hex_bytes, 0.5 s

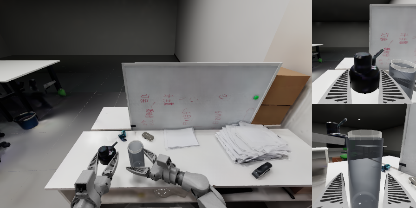R -111 609 416, -87 12 47, 47 0 88, 118. L -226 513 368, -2 13 99, 100 0 2, 82. Base. Camera 686, 0 53 85, 100 0 0

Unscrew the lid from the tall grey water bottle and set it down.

83981174C7FD8167F800954D70C8E97A97FD809A5F800800800
